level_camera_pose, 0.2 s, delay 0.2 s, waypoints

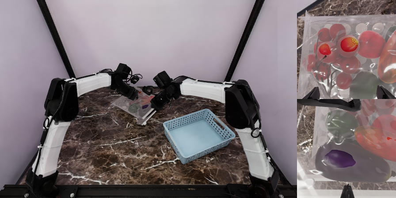R 17 548 586, -46 82 33, 60 2 80, 0. L -109 550 690, 30 83 47, 82 3 -57, 73. Camera 658, -1 64 77, 100 1 0
R504637396454582533560502580000 L473638422530583547582503443073

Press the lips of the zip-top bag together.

R506638398452580535559500581000 L472643418527588538581500441073
